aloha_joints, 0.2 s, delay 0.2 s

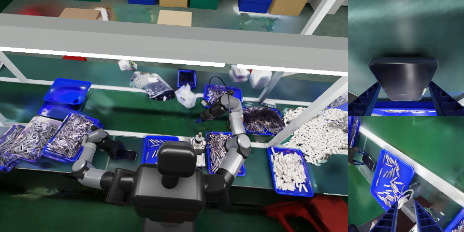R joints -81 -51 41 -46 -109 96 -101, 478 -161 263, -2 64 -77, 43 -69 -58, 28. L joints -19 64 -17 -69 96 82 17, 302 373 20, -5 -43 -90, 99 -10 -1, 79. Camera -183 -10 1378, 53 1 -85, 6 -100 3
[-0.339, 1.118, -0.301, -1.207, 1.672, 1.431, 0.292, 0.76, -1.410, -0.885, 0.717, -0.809, -1.894, 1.681, -1.760, 0.27]

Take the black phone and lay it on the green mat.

[-0.338, 1.089, -0.272, -1.189, 1.638, 1.448, 0.303, 0.36, -1.422, -0.891, 0.746, -0.808, -1.905, 1.674, -1.762, 0.26]
